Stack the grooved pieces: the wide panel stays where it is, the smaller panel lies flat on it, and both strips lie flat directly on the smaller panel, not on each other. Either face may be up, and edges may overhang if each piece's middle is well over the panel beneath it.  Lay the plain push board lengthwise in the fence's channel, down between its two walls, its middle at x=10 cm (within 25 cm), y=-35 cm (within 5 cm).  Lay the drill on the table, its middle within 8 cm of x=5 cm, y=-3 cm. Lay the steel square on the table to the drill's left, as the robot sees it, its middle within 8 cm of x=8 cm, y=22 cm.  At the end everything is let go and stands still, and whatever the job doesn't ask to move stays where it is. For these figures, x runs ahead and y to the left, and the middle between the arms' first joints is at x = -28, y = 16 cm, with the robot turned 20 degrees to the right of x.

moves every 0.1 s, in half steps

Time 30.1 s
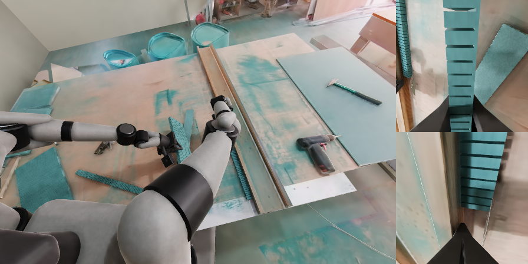C557 R523683379519595527405524481000e507588300 L465660328551585509419551473016e369570299

R496510500 L482486506498500504490
R497508494 L482486506498500504490
R497506488e504492496 L480486506498500504490
R503506486e509490493 L475486508498500504490
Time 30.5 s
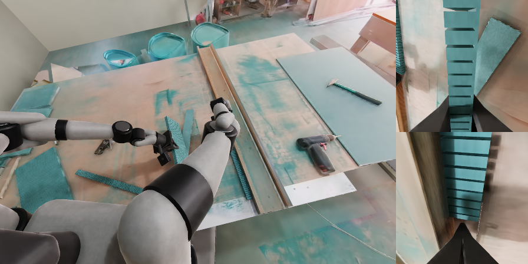C557 R522686377517595526404522480000e507588300 L460659329548588507417548471016e368567298

R511496491 L473484509498498504490e483488486
R513494493 L473486509498498504490
R509498489 L477484508498498504490
R507500487 L476488504
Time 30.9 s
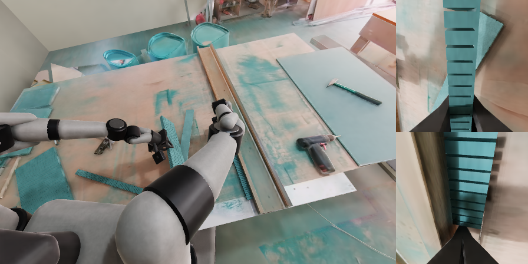C557 R523685375517595526404522481000e510587298 L454658330544590506415544469016e365565296

R507500489 L483486508500500502490
R509500485 L480486506498500502490
R508500481 L476486506498500504490
R510500479 L473486509499498506490
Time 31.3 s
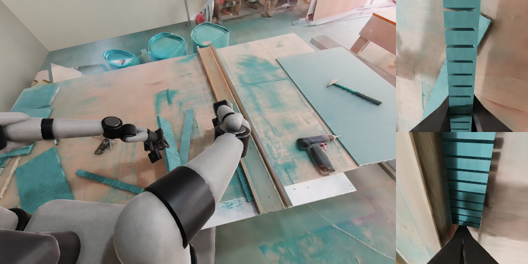C557 R523685373517595527404522481000e514585296 L449657330541591504414540469016e363563294

R512500477 L471486511499498506490
R512502477 L472488507498498504490
R512502475 L471488509498498504490
R512504475 L470488507499498506490
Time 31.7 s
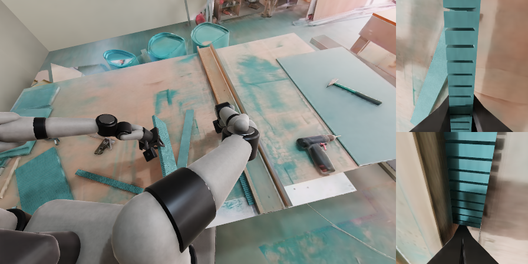C557 R524685369517595527404522481000e519584293 L443656331537593503413536467016e362561291

R510502481 L479488508
R510500481 L478488506500498504490
R508502475 L476488504498498504490
R512502473 L470488507498498504490
